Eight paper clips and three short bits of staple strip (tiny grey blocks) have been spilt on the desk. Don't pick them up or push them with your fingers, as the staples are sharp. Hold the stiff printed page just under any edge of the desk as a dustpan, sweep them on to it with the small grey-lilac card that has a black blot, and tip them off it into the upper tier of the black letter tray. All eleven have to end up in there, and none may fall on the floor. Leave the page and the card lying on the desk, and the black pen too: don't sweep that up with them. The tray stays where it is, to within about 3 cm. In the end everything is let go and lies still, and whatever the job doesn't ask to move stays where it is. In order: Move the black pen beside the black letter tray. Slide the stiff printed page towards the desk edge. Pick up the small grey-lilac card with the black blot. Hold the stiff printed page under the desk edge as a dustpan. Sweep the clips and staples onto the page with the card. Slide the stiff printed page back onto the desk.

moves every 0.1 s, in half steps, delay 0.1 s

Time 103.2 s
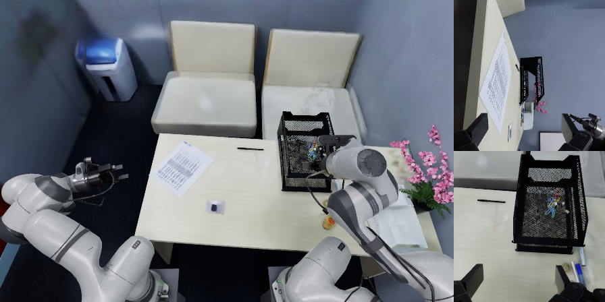C557 R586721376499587549600500501088e634701240 L384795409595500531500400500089e357701325

hold
hold
hold
hold
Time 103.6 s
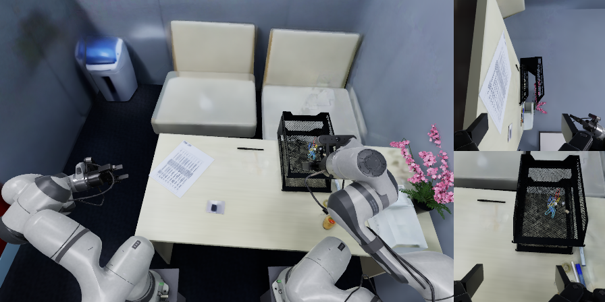C557 R586721376499587549600500501088e634701240 L384795409595500531500400500089e357701325

hold
hold
hold
hold
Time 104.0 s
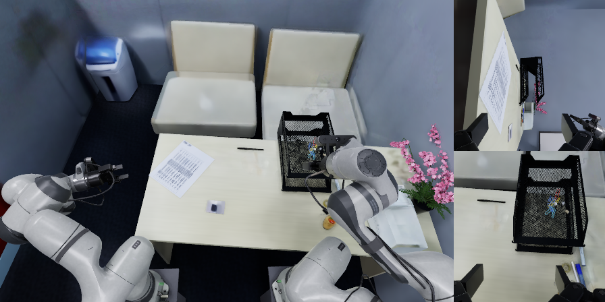C557 R586721376499587549600500501088e634701240 L384795409595500531500400500089e357701325

hold
hold
hold
hold
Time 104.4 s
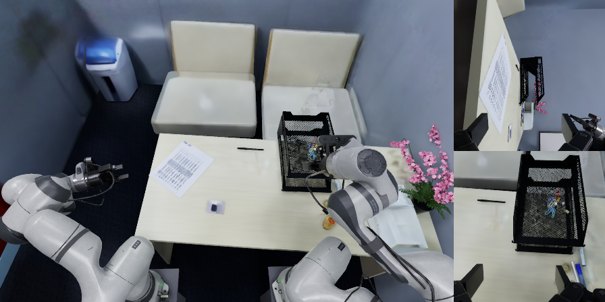C557 R586721376499587549600500501088e634701240 L384795409595500531500400500089e357701325

done
